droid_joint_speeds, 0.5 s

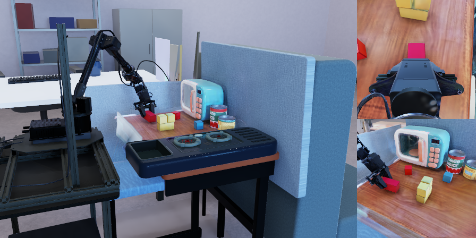R joints 45 37 3 -32 74 136, 290 172 32, 13 -61 -78, -97 -24 2, 29. Camera -51 -1144 421, 32 90 -29, 94 -34 0

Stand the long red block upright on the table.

[-0.24, -0.27, 0.21, 0.49, -0.40, -0.63, 1.00]
